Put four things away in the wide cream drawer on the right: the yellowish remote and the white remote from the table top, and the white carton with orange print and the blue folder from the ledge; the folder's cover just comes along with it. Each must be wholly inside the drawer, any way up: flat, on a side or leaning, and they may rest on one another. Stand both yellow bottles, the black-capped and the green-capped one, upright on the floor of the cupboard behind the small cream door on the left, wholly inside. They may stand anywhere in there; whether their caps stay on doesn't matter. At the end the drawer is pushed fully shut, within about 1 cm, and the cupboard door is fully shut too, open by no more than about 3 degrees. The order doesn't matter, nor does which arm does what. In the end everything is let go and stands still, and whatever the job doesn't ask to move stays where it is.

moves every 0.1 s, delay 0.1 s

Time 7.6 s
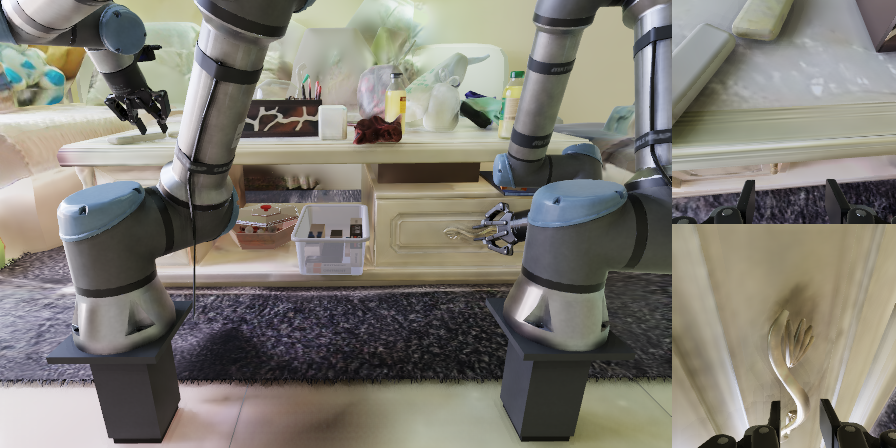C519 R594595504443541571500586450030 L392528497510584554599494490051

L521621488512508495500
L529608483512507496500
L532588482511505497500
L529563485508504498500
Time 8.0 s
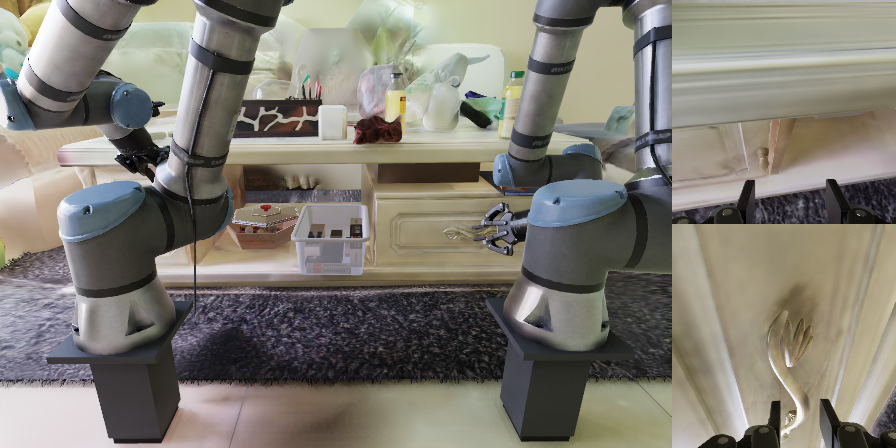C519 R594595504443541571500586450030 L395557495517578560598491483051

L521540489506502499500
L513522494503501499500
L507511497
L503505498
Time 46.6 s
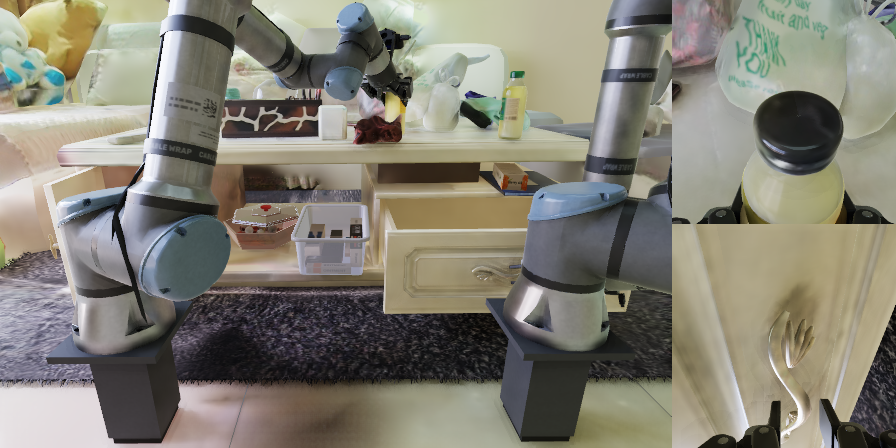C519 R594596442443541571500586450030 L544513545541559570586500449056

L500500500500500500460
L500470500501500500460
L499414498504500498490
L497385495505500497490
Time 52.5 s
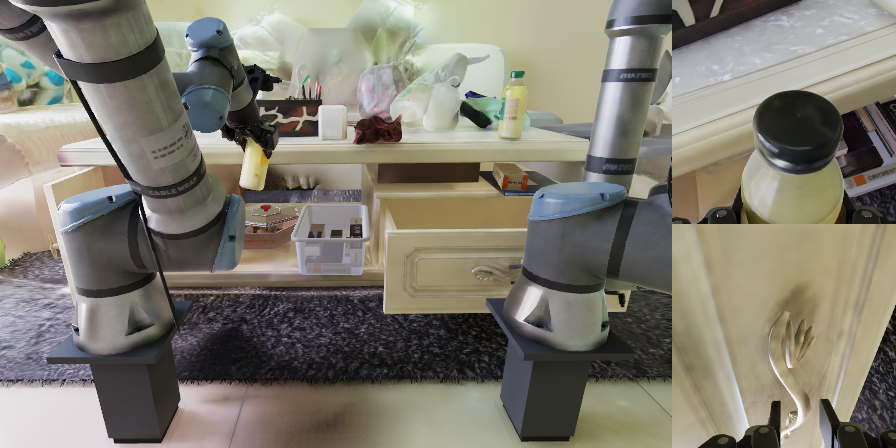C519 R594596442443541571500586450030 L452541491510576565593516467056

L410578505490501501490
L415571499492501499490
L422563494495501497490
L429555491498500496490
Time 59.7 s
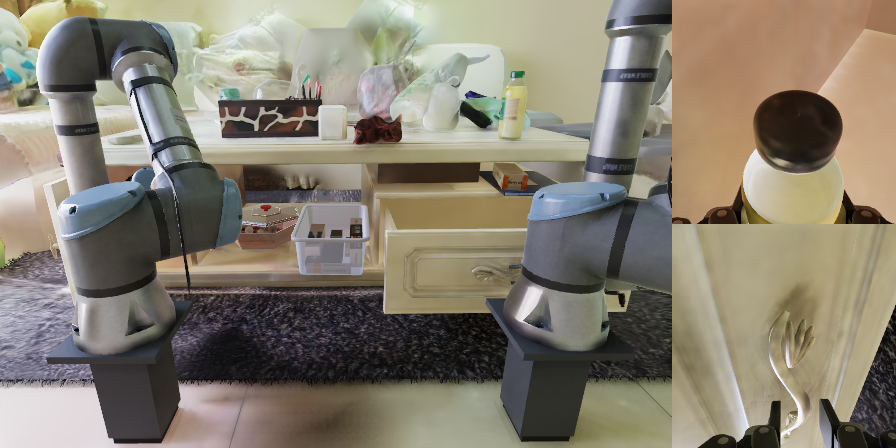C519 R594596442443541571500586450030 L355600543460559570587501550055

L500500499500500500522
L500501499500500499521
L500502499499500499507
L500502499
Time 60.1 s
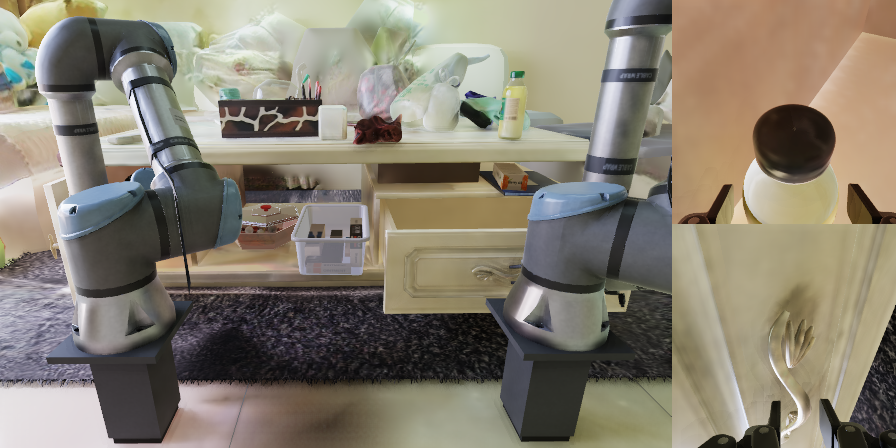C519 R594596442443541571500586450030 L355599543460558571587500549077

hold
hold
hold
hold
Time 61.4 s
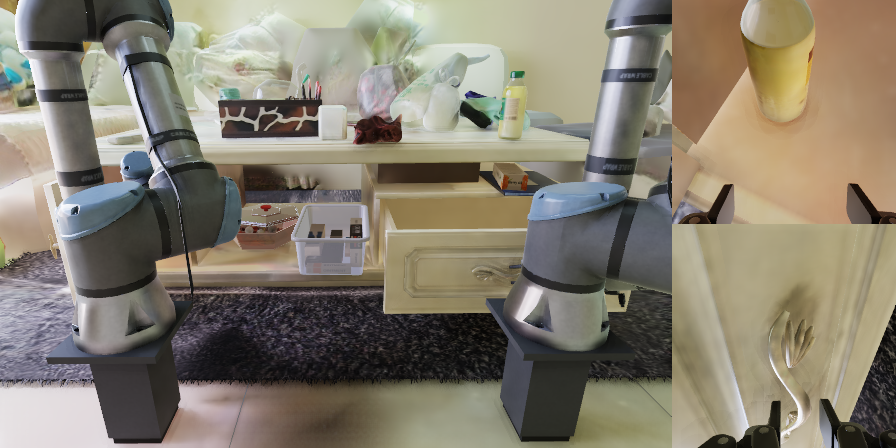C519 R594596442443541571500586450030 L371605513476583551592503539077

L563513415481509487500
L563512419483509487500
L551509437487507490500
L536507456491505493500
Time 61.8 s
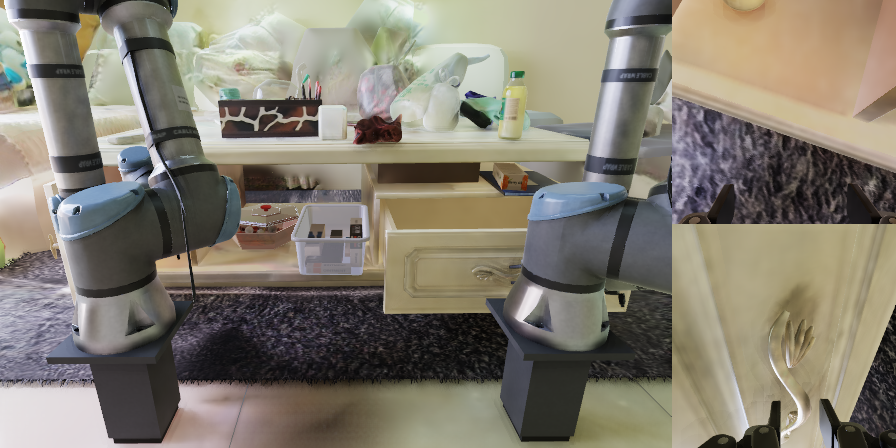C519 R594596442443541571500586450030 L387609491490593537595498531077

L523504473494503496500
L512502485497502498500
L506501493
L503501497
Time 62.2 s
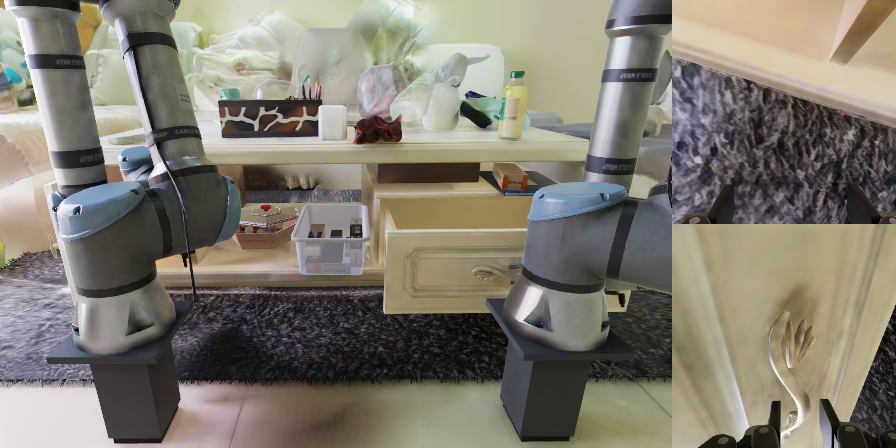C519 R594596442443541571500586450030 L394610482495595531596496528077

hold
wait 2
L498499501
L493495504500503501500
L486489507500505502500
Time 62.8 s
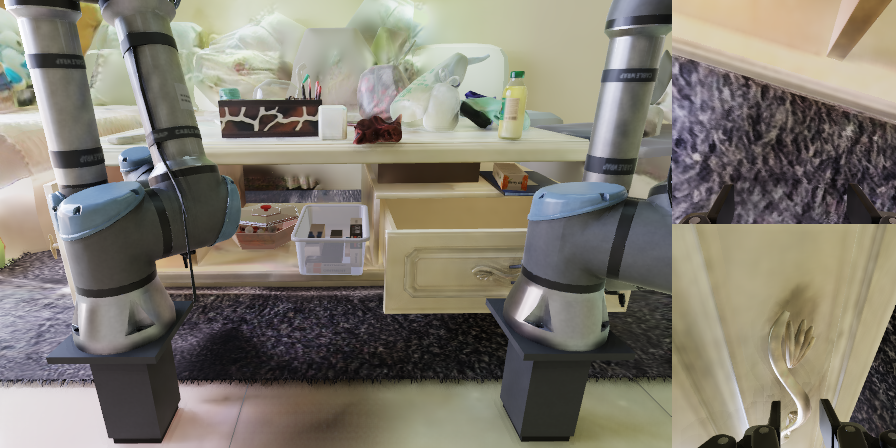C519 R594596442443541571500586450030 L395610482495595531596496527077

L477480512501509504500
L468470515501512506500
L461460517501515508500
L455449517500518510500
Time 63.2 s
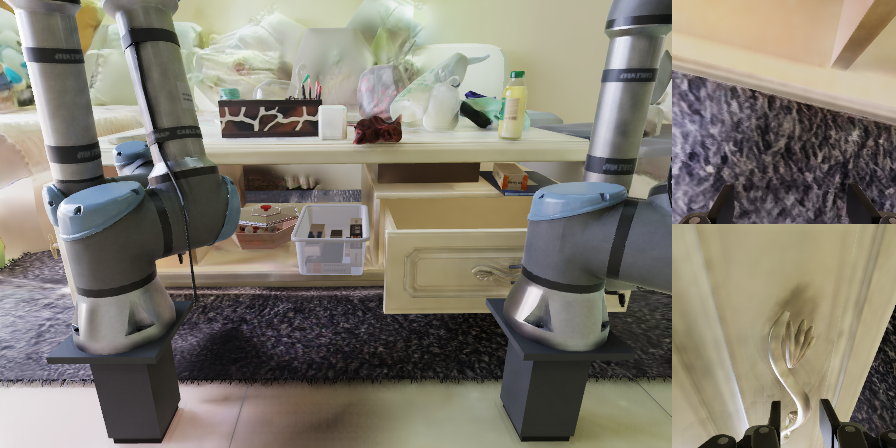C519 R594596442443541571500586450030 L390606484495595531598498521077

L452438515500520511500
L451428512500522512500
L453419506499523513500
L458412500499523513500
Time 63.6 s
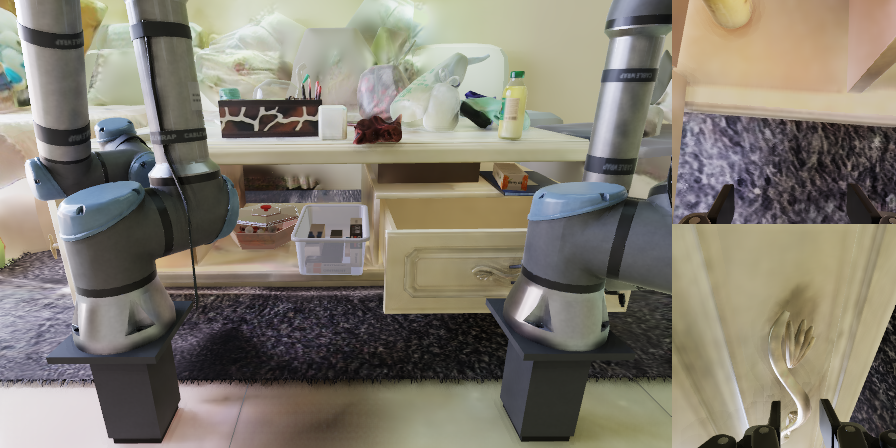C519 R594596442443541571500586450030 L379593488492594532600507505077

L465408494499523513500
L472408488499522513500
L480411484499521512500
L488418481498519511500
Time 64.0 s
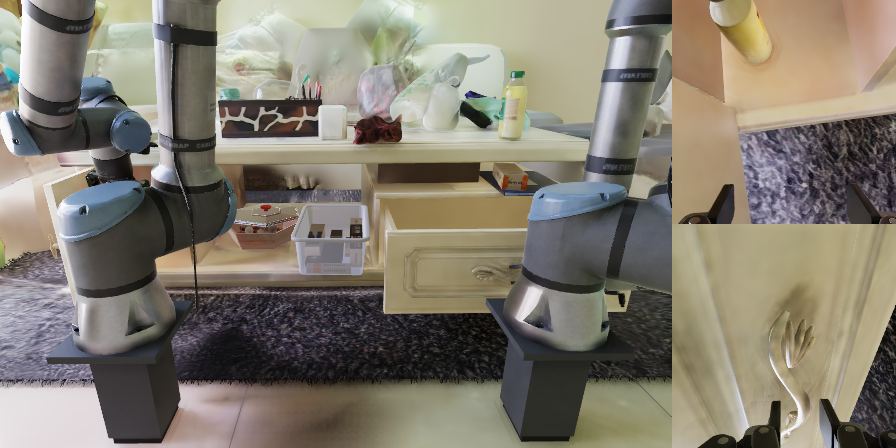C519 R594596442443541571500586450030 L370572487488593533597518485077

L494428480498517510500
L498440482498514508500
L500456485499510506500
L501471490499506504500
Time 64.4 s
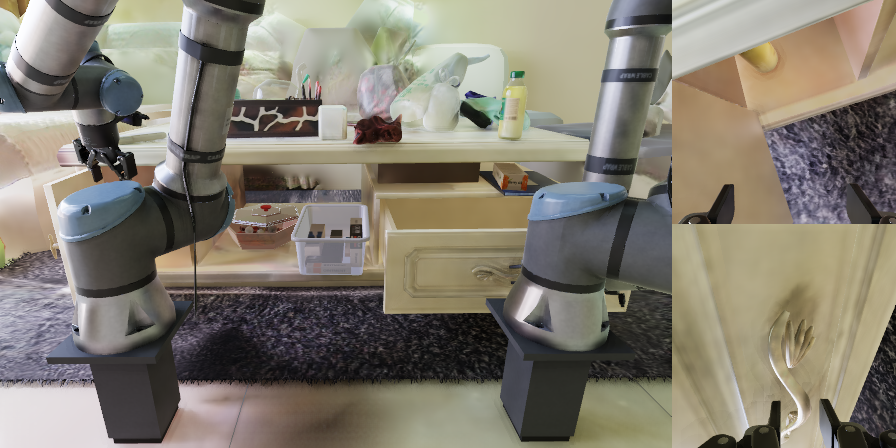C519 R594596442443541571500586450030 L368554483485593534592525471077

L501483494500503503500
L500490497
L499494499
L499496500
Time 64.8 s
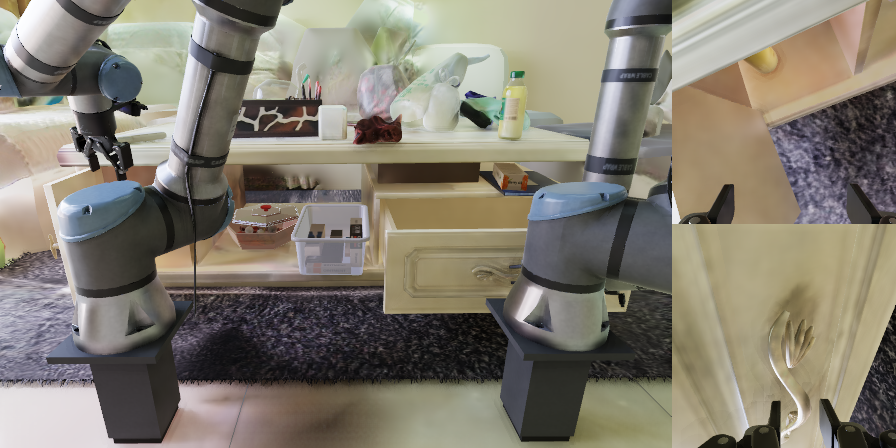C519 R594596442443541571500586450030 L368549481484593534590528467077

L499497500
hold
hold
hold
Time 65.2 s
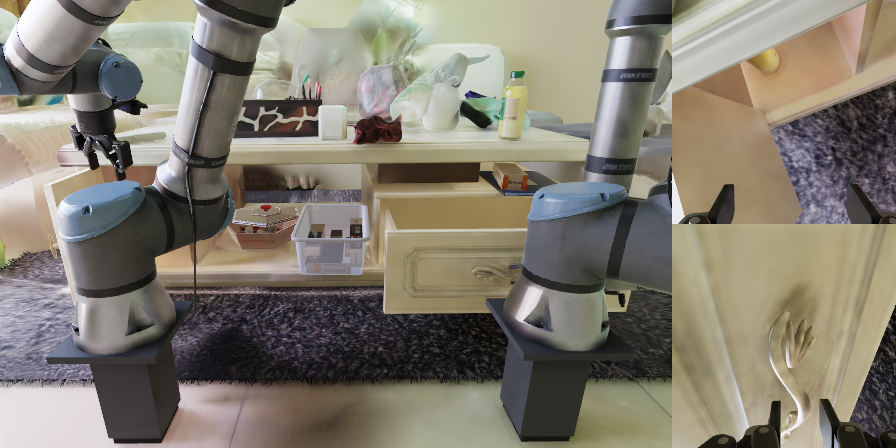C519 R594596442443541571500586450030 L368548481484592534590528467077

L499497502500500499500
L497489509499502498500
L494477520497503496500
L491463534495506493500
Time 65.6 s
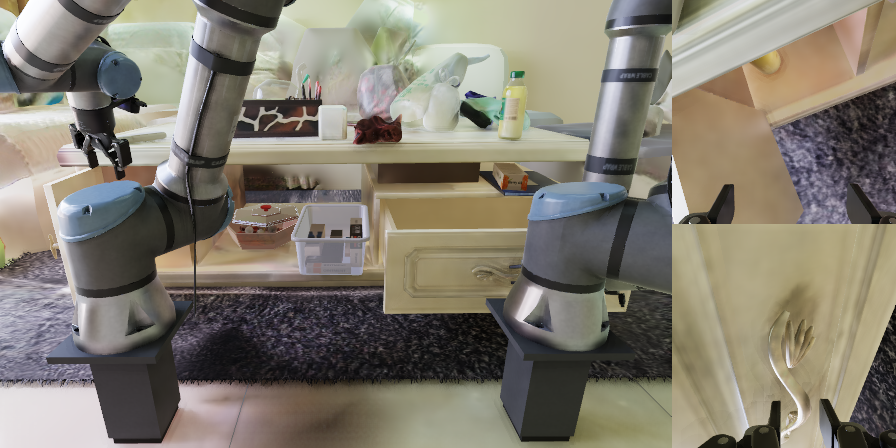C519 R594596442443541571500586450030 L367547481484593534590528467077

L490450547493508491500
L490440558492509490500
L492435567491510489500
L496434572490511489500
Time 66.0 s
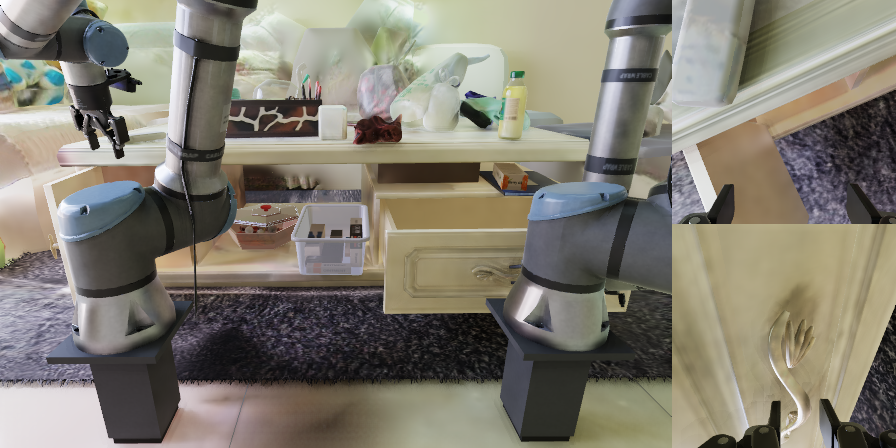C519 R594596442443541571500586450030 L365536491492595530590520460077

L500437574489511489500
L505443571489511490500
L508451565489510491500
L510461555491508493500
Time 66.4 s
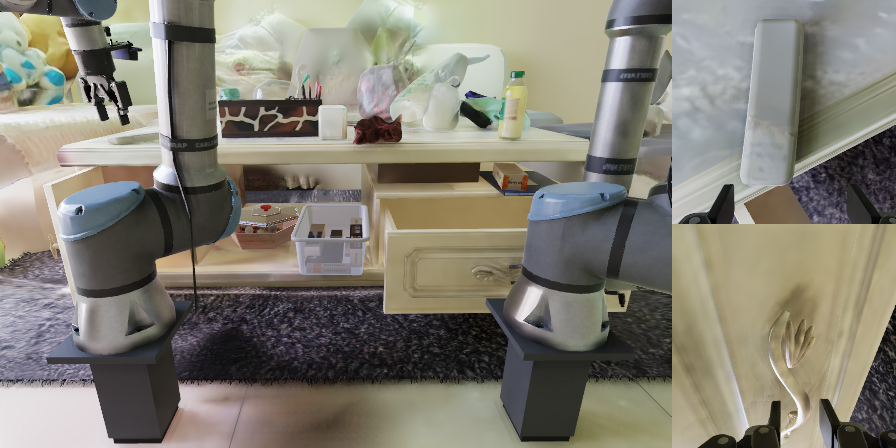C519 R594596442443541571500586450030 L364520509503597522587509451077

L509472541493506495500
L507483527495504497500
L505492516497502498500
L503497508
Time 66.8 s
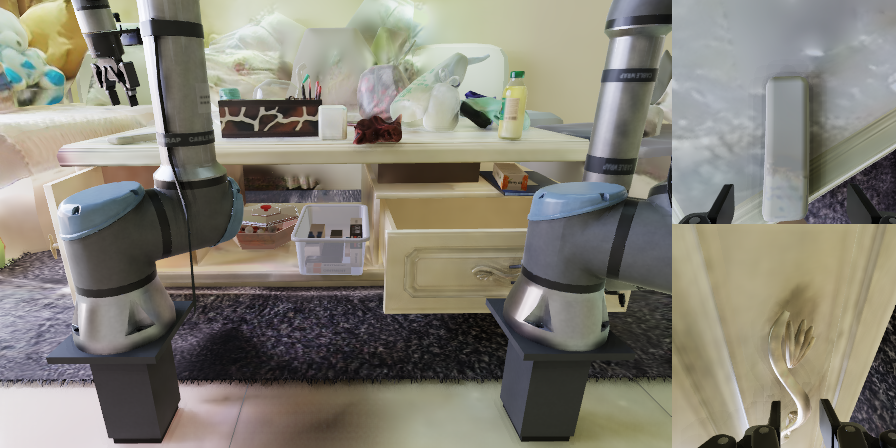C519 R594596442443541571500586450030 L366512519508598516584501446077

L502500504
L501501502
L501501501
hold
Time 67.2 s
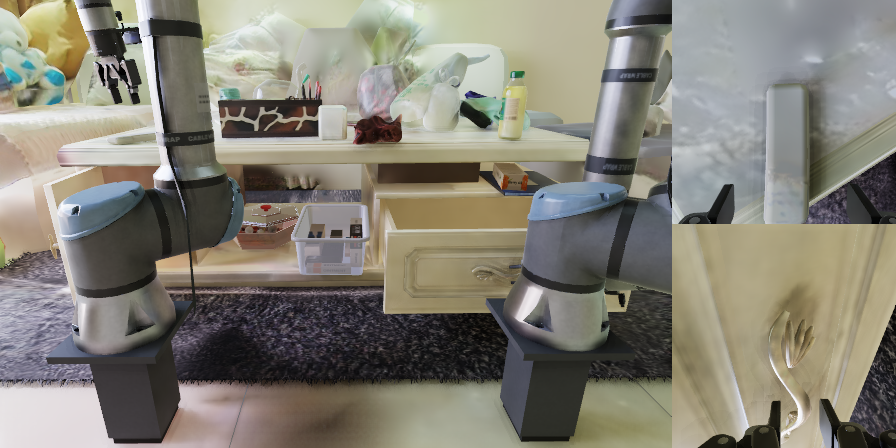C519 R594596442443541571500586450030 L367511521509598515584500446077

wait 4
L500514502
L501542506
L504571507
L506578506
L505563504
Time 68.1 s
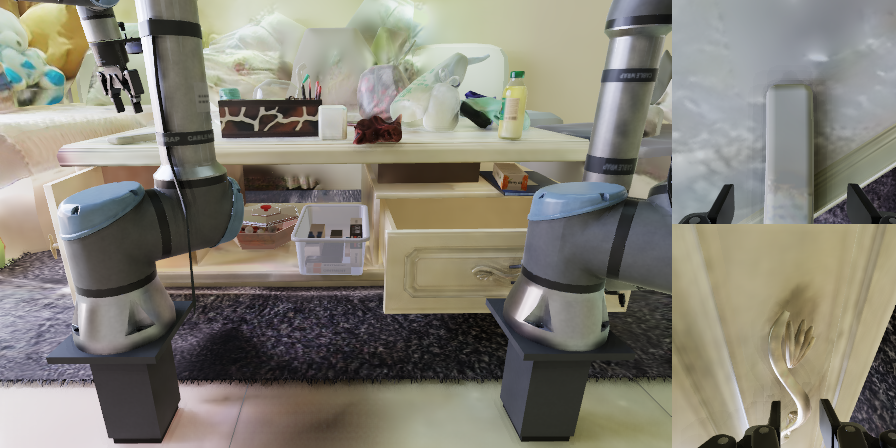C519 R594596442443541571500586450030 L367519522509598515584500446077

L504542502
L503523500
L502512500
L501506500
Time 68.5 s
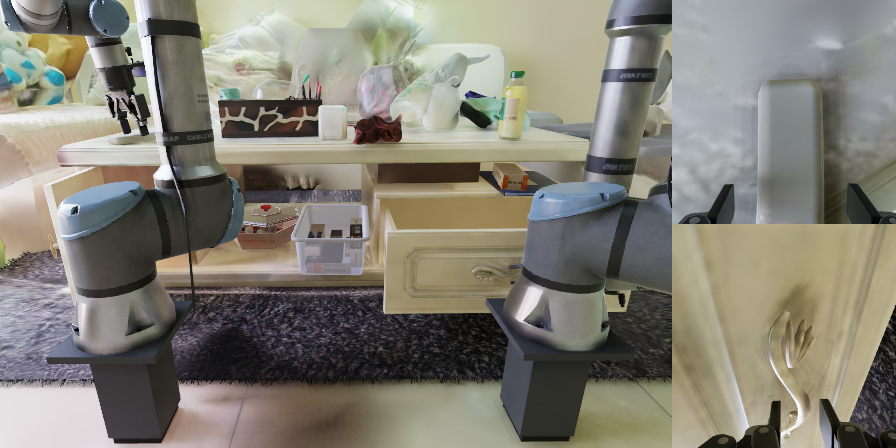C519 R594596442443541571500586450030 L368531523509598515584500446077

L500502500
hold
hold
hold
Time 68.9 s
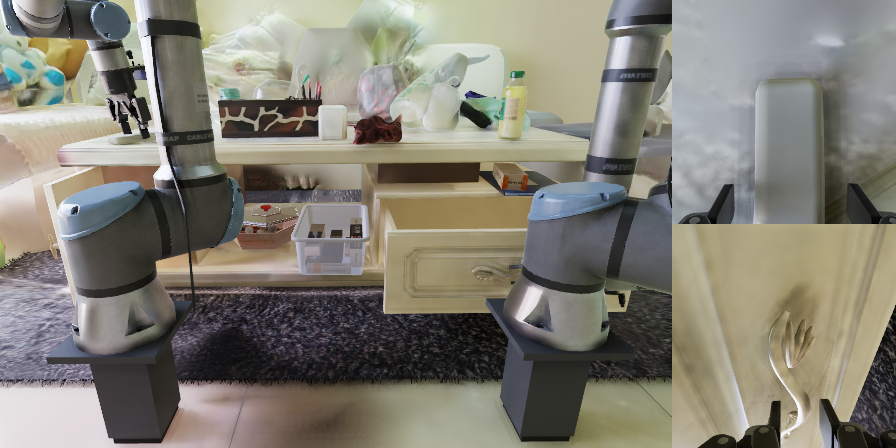C519 R594596442443541571500586450030 L368533523509598515584500446077

hold
hold
hold
hold
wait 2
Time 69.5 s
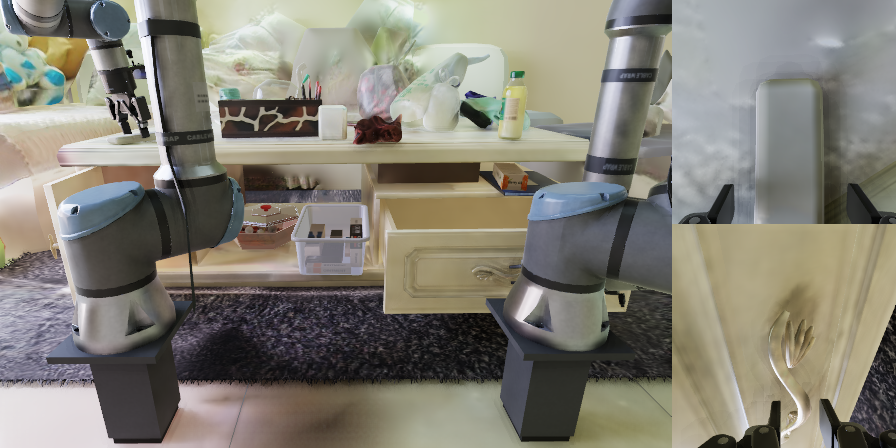C519 R594596442443541571500586450030 L368532523509598515584500446077

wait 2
L500500500500500500460
L501500500500500500460
L501500500500500500460
hold
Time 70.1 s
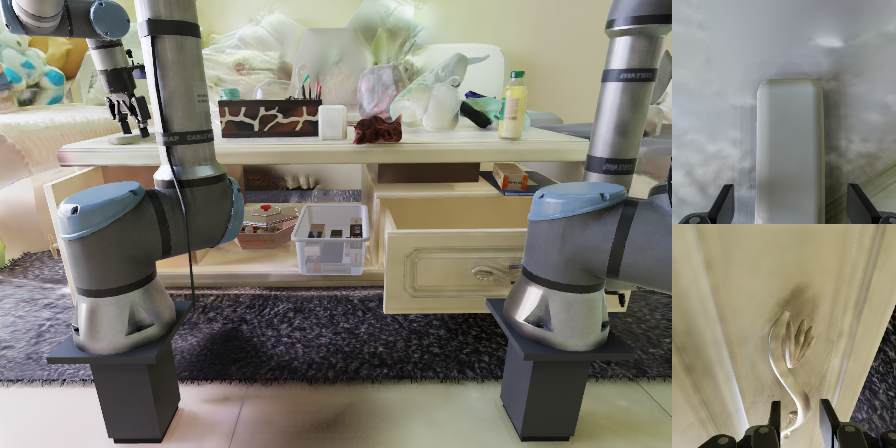C519 R594596442443541571500586450030 L368532523509598515584500446072

L500500500500500500460
L500500500500500500460
L500500500500500500460
L500500500500500500461
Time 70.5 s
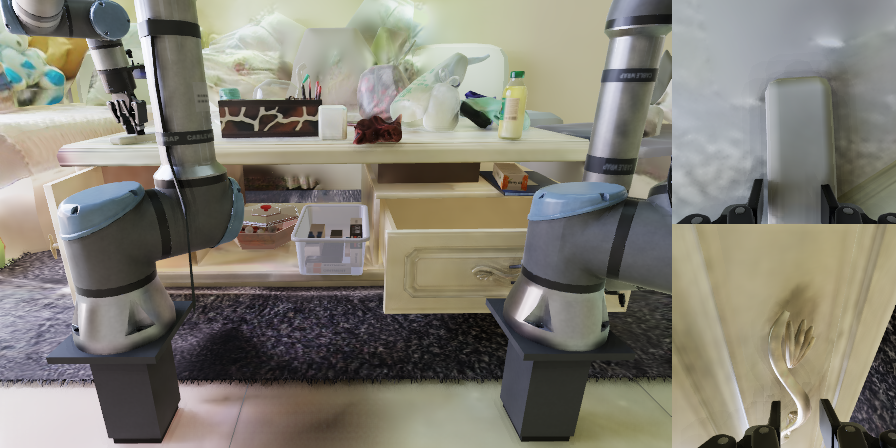C519 R594596442443541571500586450030 L368532523509598515584500446040

L500500500500500500461
L511496496
L537487486501502500490
L574476469502503500490
L611468447503505499490
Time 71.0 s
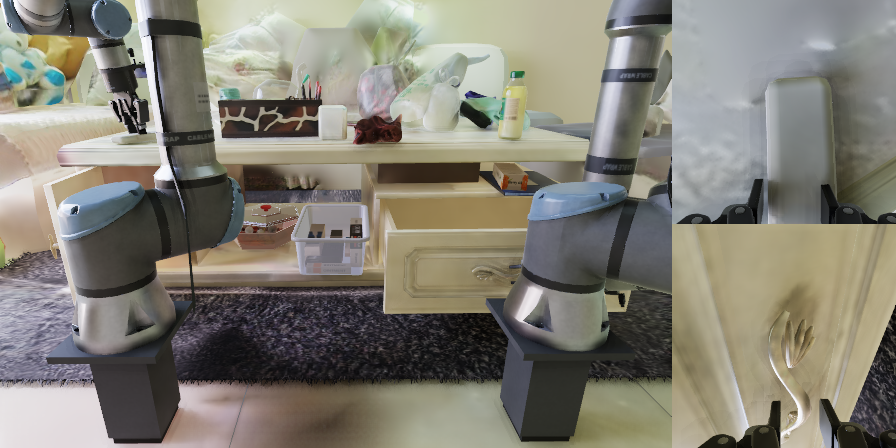C519 R594596442443541571500586450030 L369532522509598515584500446040

L597473453503505499490
L614474436504505498490
L620480422504506498490
L597486434503505498490
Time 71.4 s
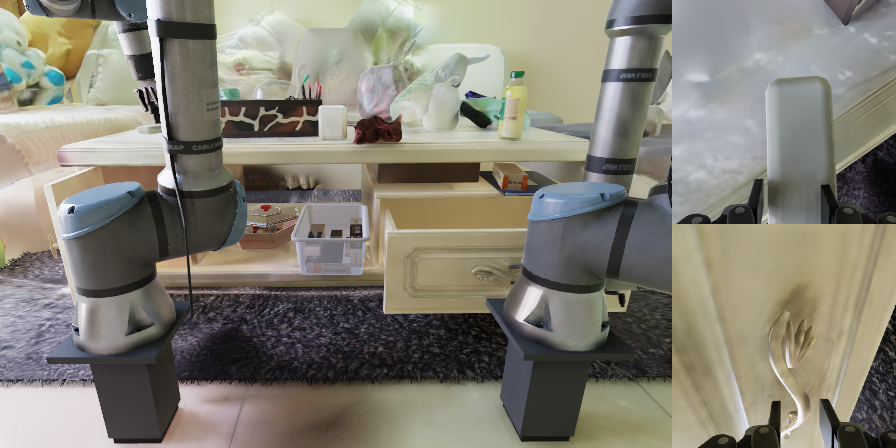C519 R594596442443541571500586450030 L396524510511598517581501442040

L597492425503505498490
L586498427503505498490
L571501437503504498490
L550502454502503499490
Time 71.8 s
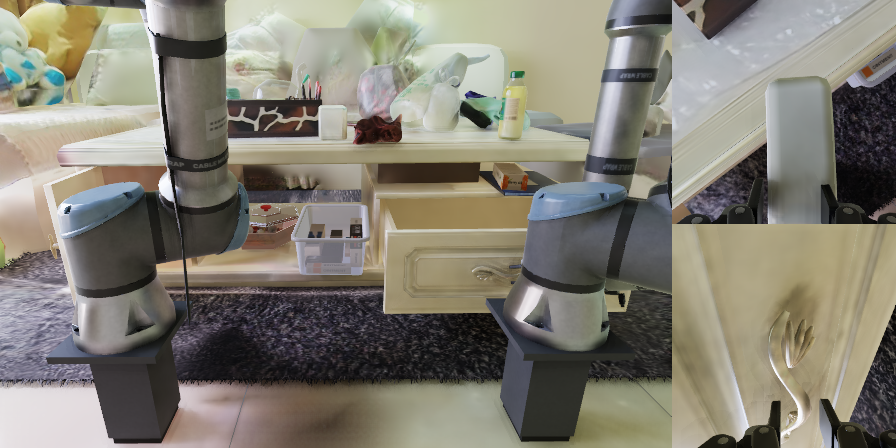C519 R594596442443541571500586450030 L420521492513597519579502439040

L530502471
L516502484
L507501492
L503501496
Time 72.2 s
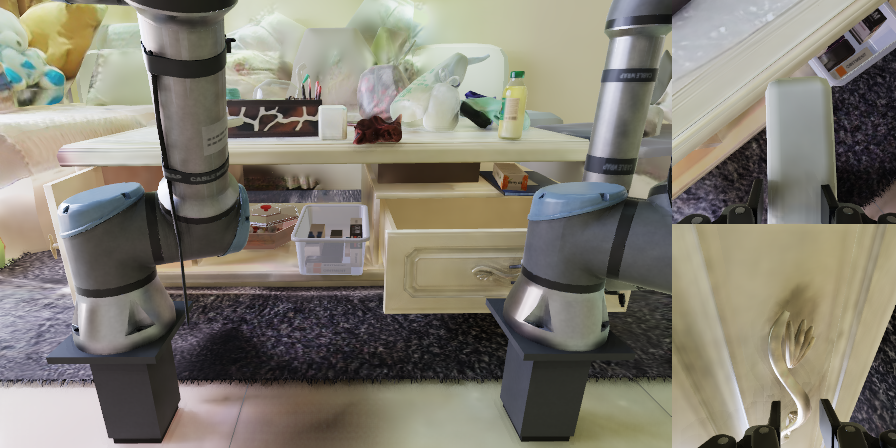C519 R594596442443541571500586450030 L430521484514597521578502437040

L501501498
hold
hold
hold
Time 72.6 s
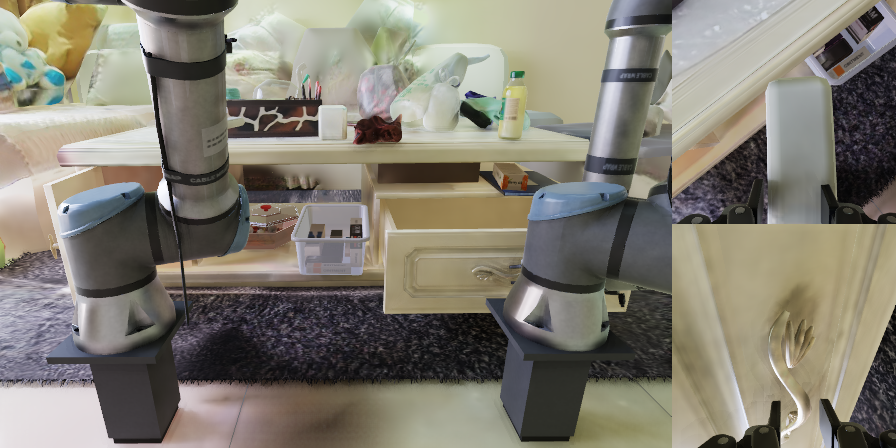C519 R594596442443541571500586450030 L430521483514597520578502437040

hold
L503501502
L511503505501503501490
L524506508501505502490
L540511512503509503490
L559515514504512504490
L577518513505515504490
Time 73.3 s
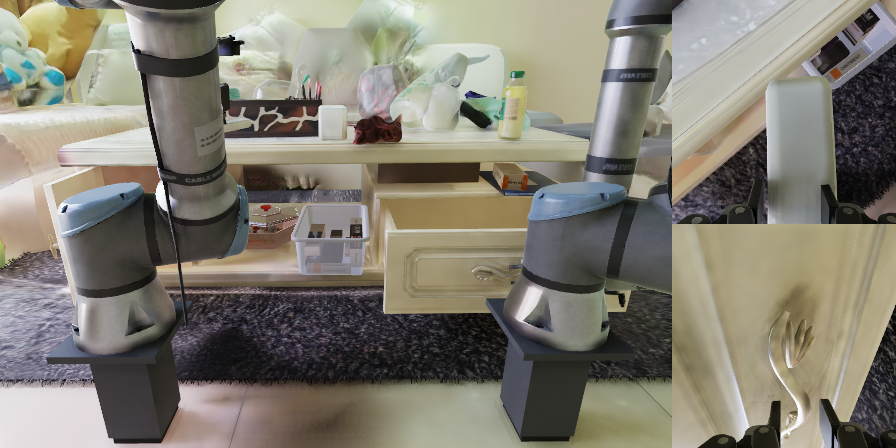C519 R594596442443541571500586450030 L435523484513597521575504434040

L593521509507517504490
L607523502508518504490
L617524493509519503490
L623524482510519502490
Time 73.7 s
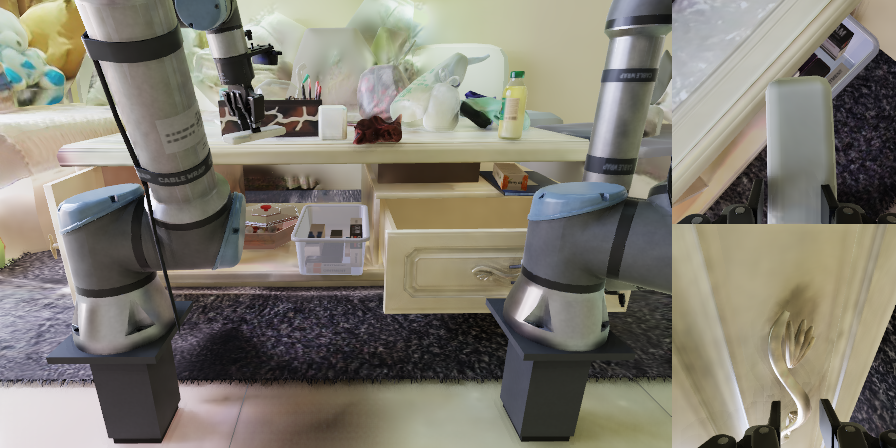C519 R594596442443541571500586450030 L456528487513596524565510425040

L622523472510519500490
L616521463509518499490
L603519459508516498490
L586516460507513498490
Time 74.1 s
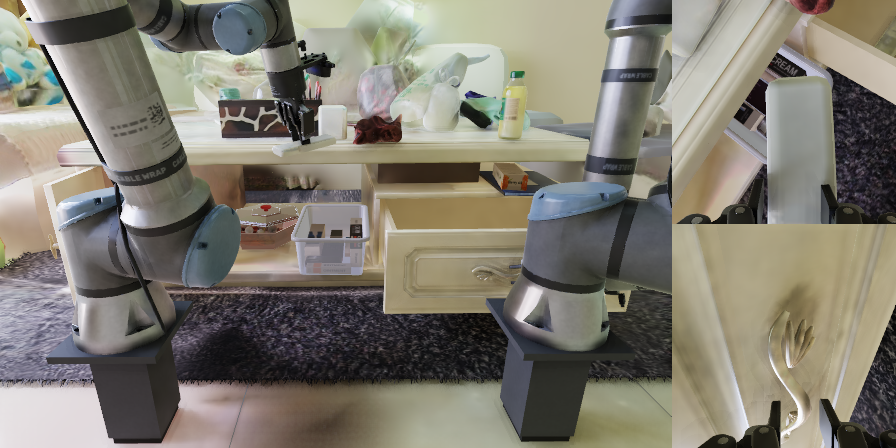C519 R594596442443541571500586450030 L485533482516594529552517417040

L563512467505509498490
L541508477503506498490
L523504487502503499490
L512502493
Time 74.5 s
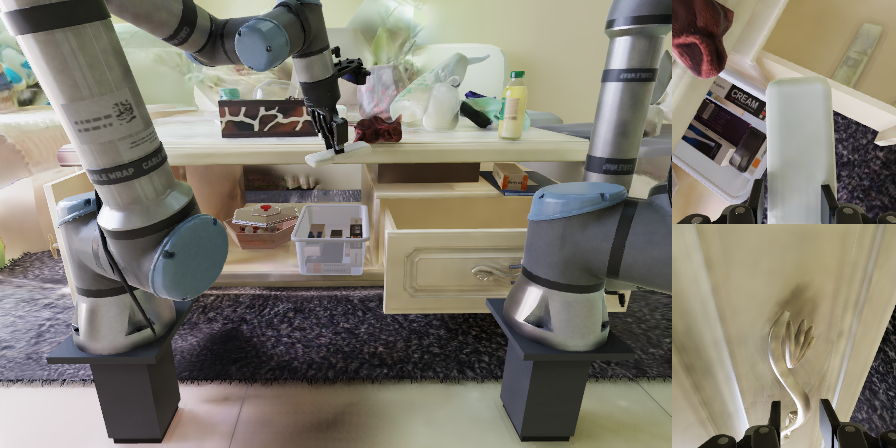C519 R594596442443541571500586450030 L502536473521592532545520413040

L506501497
L503501499
hold
hold
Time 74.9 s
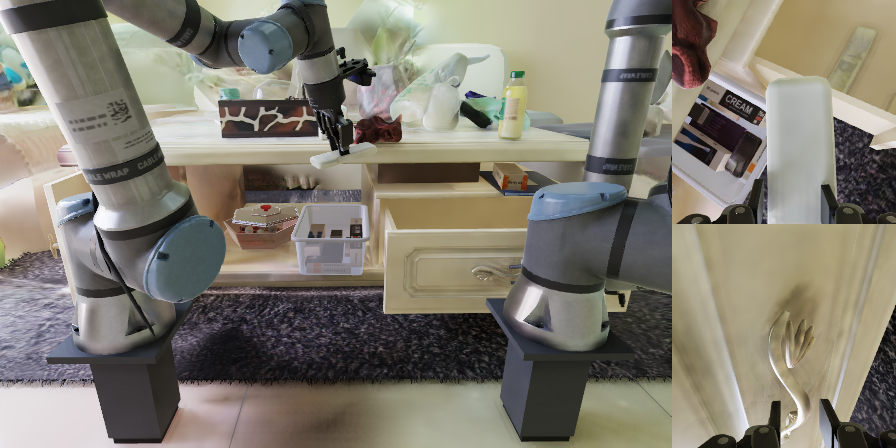C519 R594596442443541571500586450030 L504537472521592532545520413040

L506502503500501499490
L523508510501503498490
L549518519502507497490
L579532527504510495490
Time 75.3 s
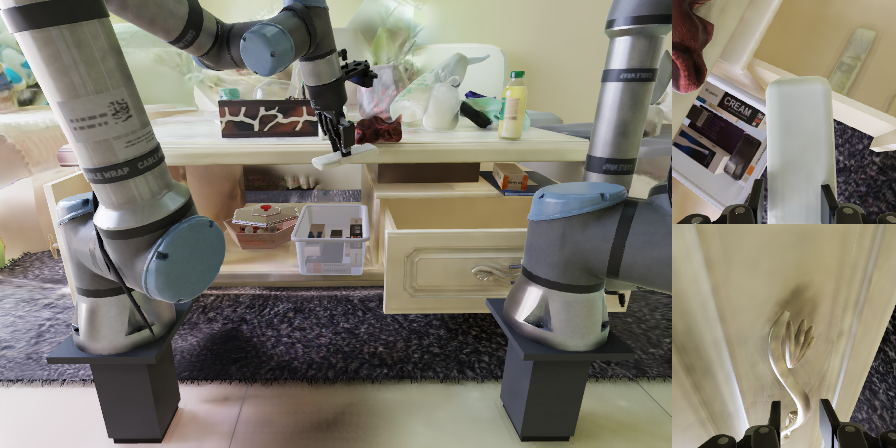C519 R594596442443541571500586450030 L506538473522592532544520412040

L606548529505514494490
L589542522504511495490
L601555516504513494490
L605566507504514493490
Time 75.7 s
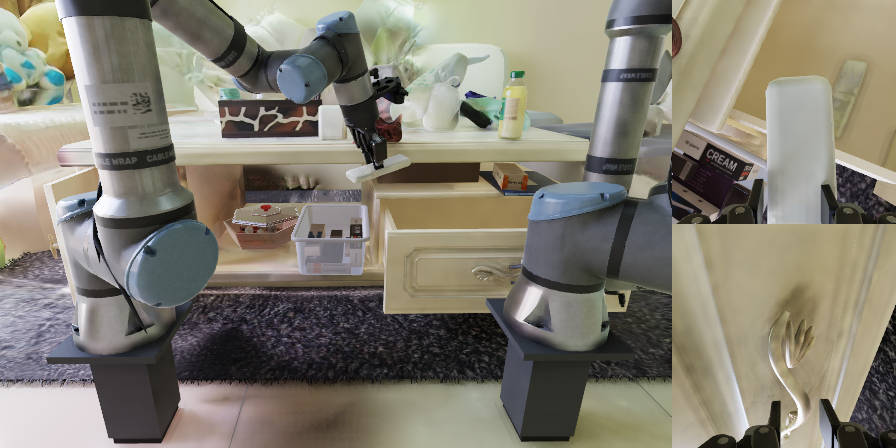C519 R594596442443541571500586450030 L526547479529590533536522409040

L609576499504514493490
L586562496503511494490
L575559491503510495490
L556546490502508496490
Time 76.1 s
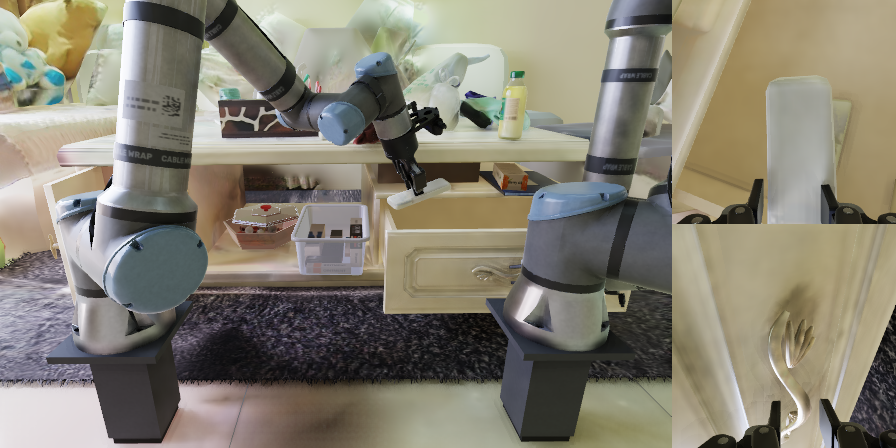C519 R594596442443541571500586450030 L550563480537587532528523407040

L538532492502505497490
L523520495501503498490
L512510498
L506504500
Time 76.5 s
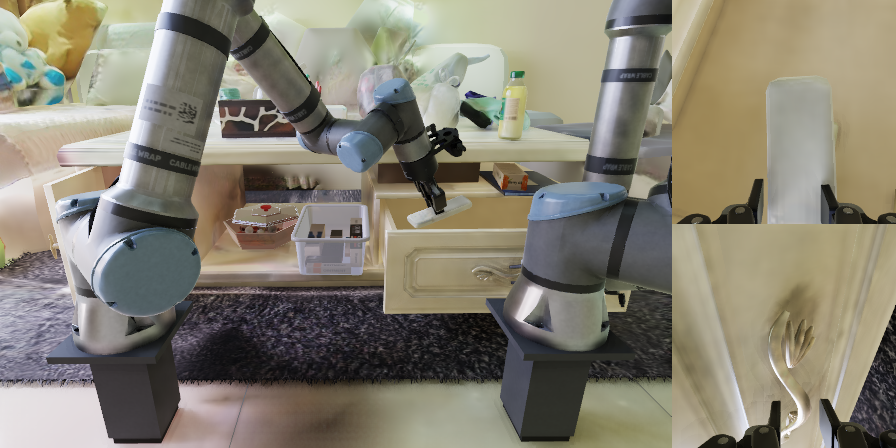C519 R594596442443541571500586450030 L561572478541586532523524406040

L503501501
L502500501
hold
L503511502498502503490
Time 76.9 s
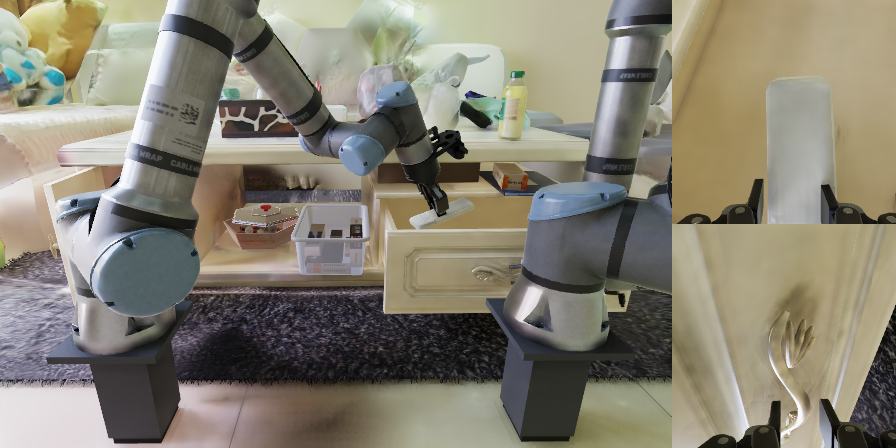C519 R594596442443541571500586450030 L562573478541585532523524406040

L506540505493506509490
L509577507485512518490
L508609507479517524490
L505622505475519526490
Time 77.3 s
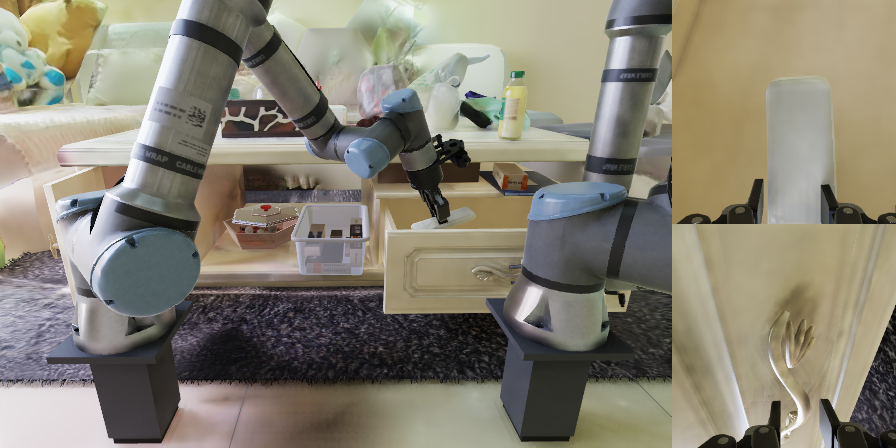C519 R594596442443541571500586450030 L564581479537590525517520404040

L501608501477517523490
L498577499483512516490
L497547498489507510490
L497525499494504505490
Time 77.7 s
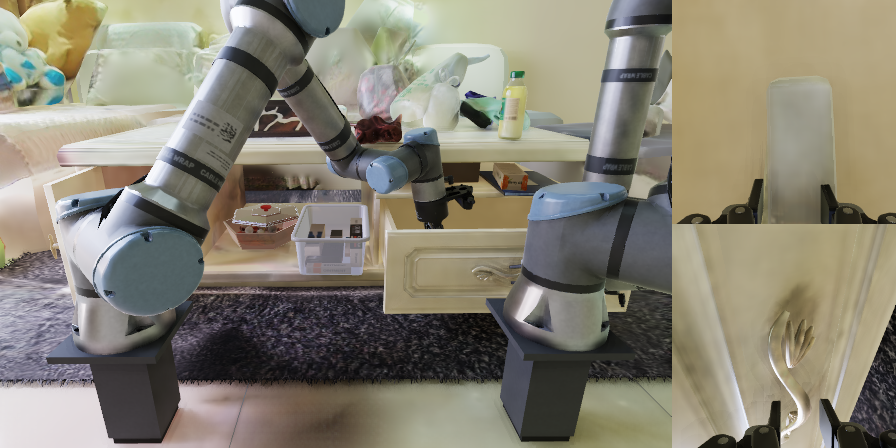C519 R594596442443541571500586450030 L565606480521598504501504400040

L498512500497502503490
L498505500
L499502500
hold
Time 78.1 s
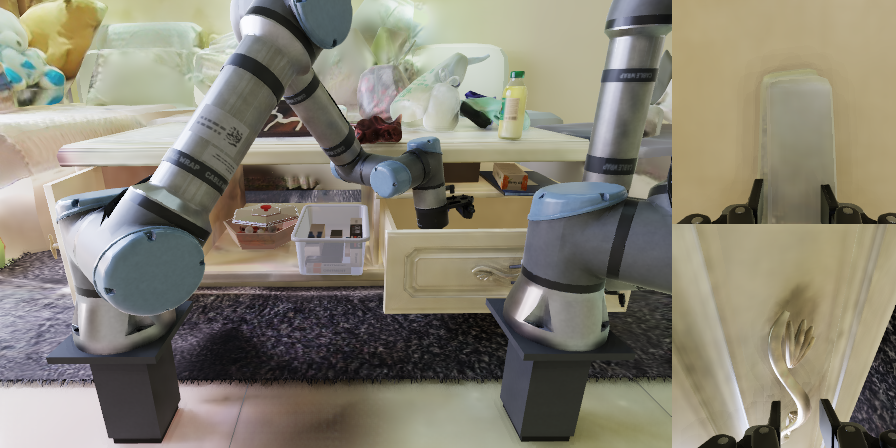C519 R594596442443541571500586450030 L565611479518598500499500400040

hold
L499499500500500500540
L499499500500500500540
L500499500500500500540
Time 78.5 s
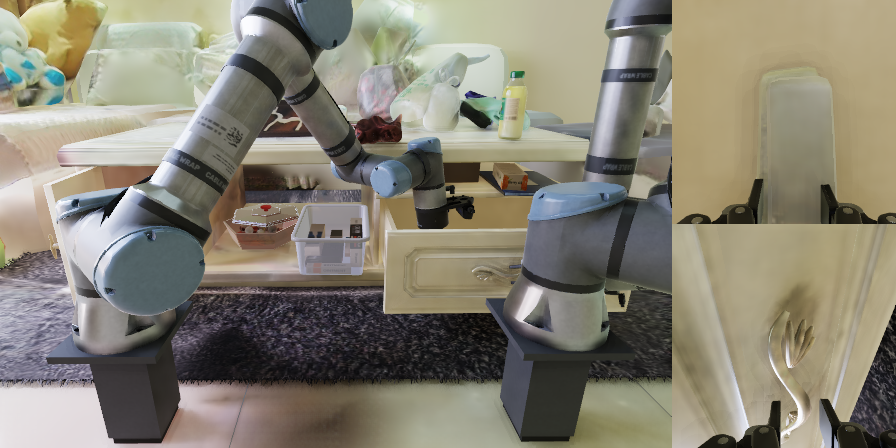C519 R594596442443541571500586450030 L564611479517599499499500400040

L500499500500500500540
L500499500500500500540
L500499500500500499526
L500499500501500499512
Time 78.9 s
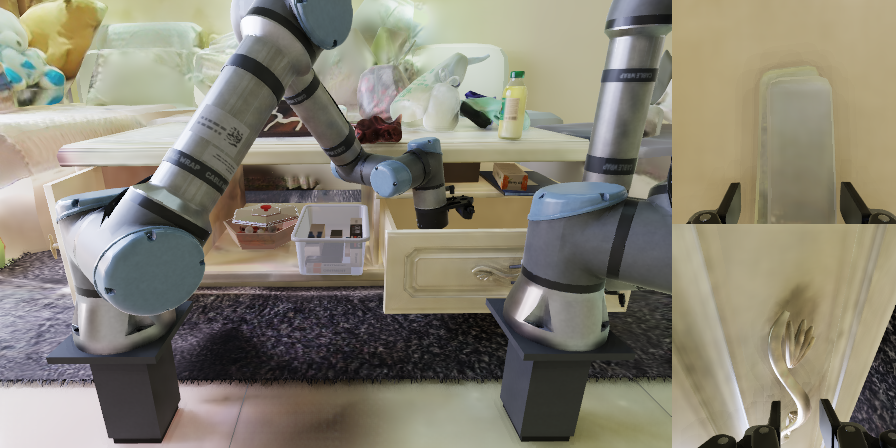C519 R594596442443541571500586450030 L564611479517599499499500400074

hold
hold
hold
hold
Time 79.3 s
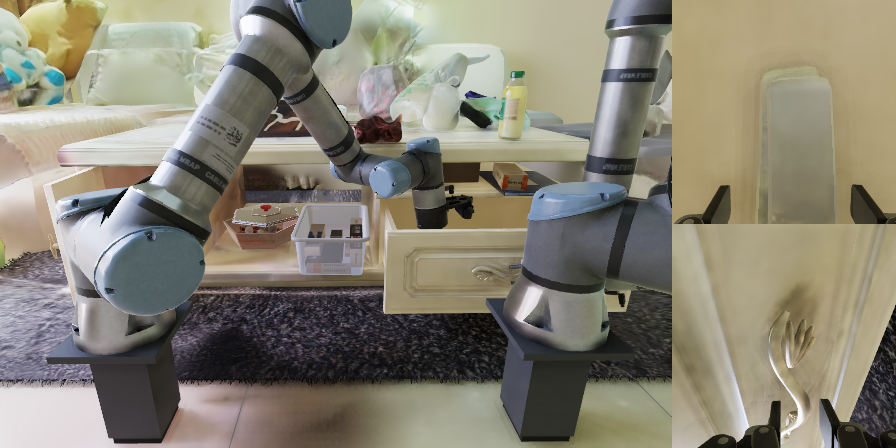C519 R594596442443541571500586450030 L564611479518598500499500400081

hold
hold
L502496501501498500500
L508486503504494498500
L516470507510489494500
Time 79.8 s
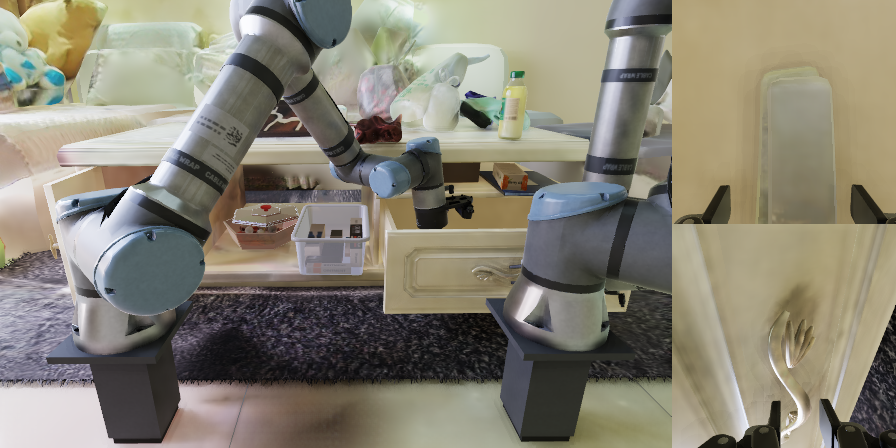C519 R594596442443541571500586450030 L564611479518598501499501400081

L526450510515482490500
L533430511520476484500
L538410510523470478500
L539394506523466471500
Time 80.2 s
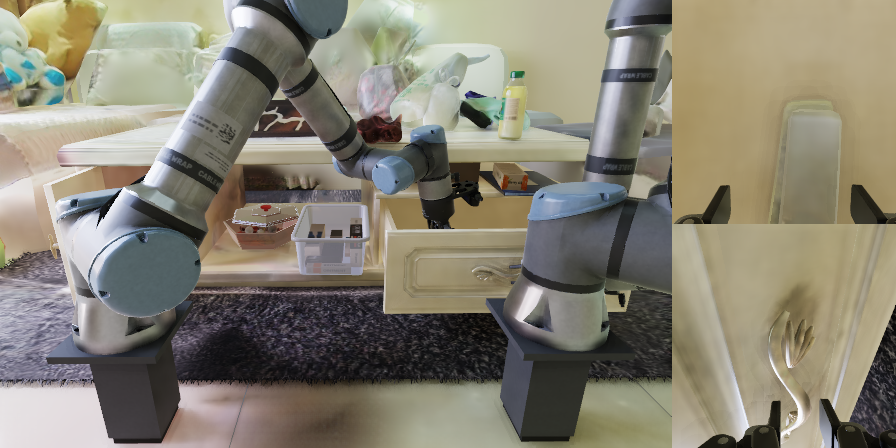C519 R594596442443541571500586450030 L570600482524596514513512401081

L537383501522465466500
L532379496519466463500
L525384491516469463500
L517398489512474466500
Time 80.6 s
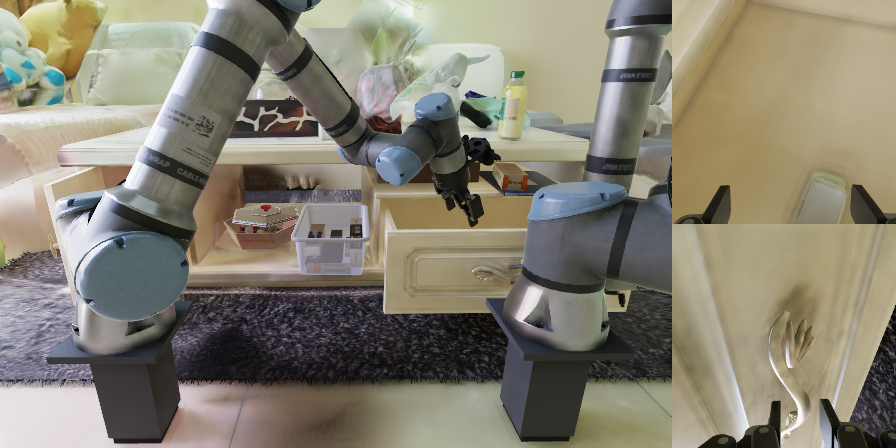C519 R594596442443541571500586450030 L579574483539582541544522413081

L511422490508481473500
L506448492505487482500
L503470495503493489500
L501485497501496494500
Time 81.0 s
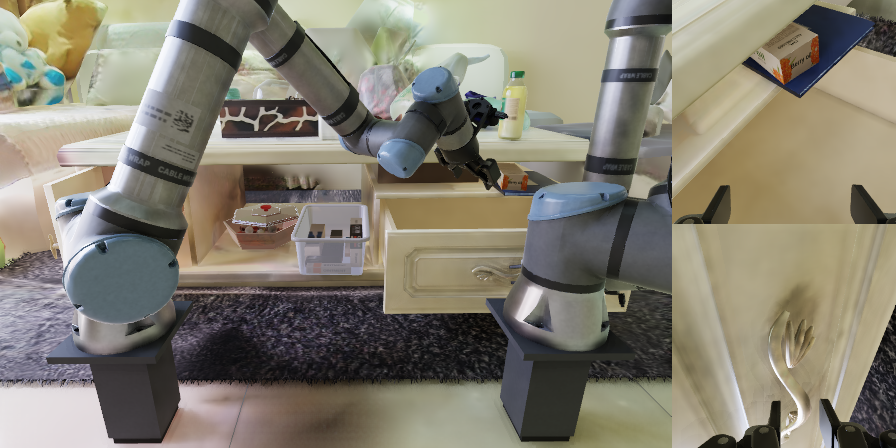C519 R594596442443541571500586450030 L582553480549568555563516424081

L500493499501498497500
L500497499
hold
hold
